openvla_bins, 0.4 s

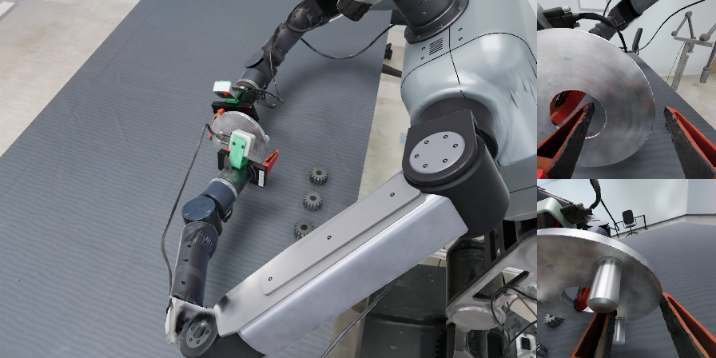R -100 -98 1002, -36 78 -51, -89 -13 43, 44. L -22 -65 964, 45 -60 67, 89 35 -29, 71. Camera 829, 0 -64 -77

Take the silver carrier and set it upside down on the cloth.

128 128 128 128 128 128 55 127 128 129 129 127 129 54
